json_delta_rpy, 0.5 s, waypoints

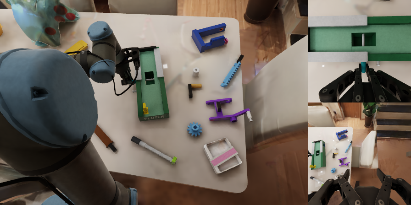R 370 -366 411, 46 -1 -89, 0 -100 1, 88. L 546 256 36, 4 -16 -99, -97 -26 0, 17. Camera 84 12 758, 45 15 -88, 16 -98 -8

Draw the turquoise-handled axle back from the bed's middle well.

{"left": {"position": {"x": -7.0, "y": 24.2, "z": -0.3}, "rotation": {"roll": 0.1, "pitch": -0.1, "yaw": 0.1}, "grip": 0.00}}
